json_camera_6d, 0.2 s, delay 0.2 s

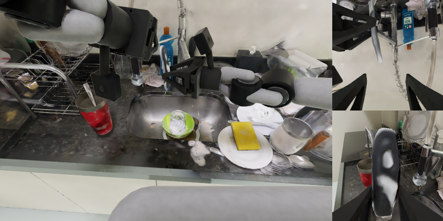R 7 -98 434, -91 -19 36, 39 -65 65, 32. L -46 -136 332, 33 -15 93, -91 -30 28, 50. Base. Camera 529, -1 -69 -72
{"right": {"position": [0.007, -0.098, 0.434], "rotation": [-0.110, -0.738, -0.666, 0.390, -0.648, 0.654], "gripper": 0.032}, "left": {"position": [-0.046, -0.136, 0.332], "rotation": [-0.237, 0.944, 0.231, -0.913, -0.298, 0.278], "gripper": 0.050}, "base": [0.000, 0.000, 0.000]}

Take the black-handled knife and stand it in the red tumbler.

{"right": {"position": [-0.014, -0.102, 0.429], "rotation": [-0.046, -0.710, -0.703, 0.389, -0.661, 0.642], "gripper": 0.000}, "left": {"position": [-0.046, -0.136, 0.332], "rotation": [-0.239, 0.943, 0.232, -0.913, -0.300, 0.278], "gripper": 0.050}, "base": [0.000, 0.000, 0.000]}
